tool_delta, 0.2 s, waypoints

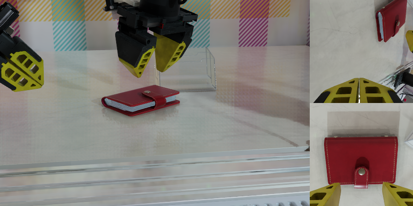R -8 133 612, -16 97 18, 72 -1 69, 45. L -152 129 513, 65 71 27, 65 -70 29, 0. Camera 197, 0 30 95, 100 0 0

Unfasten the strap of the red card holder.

R492500516500499500499
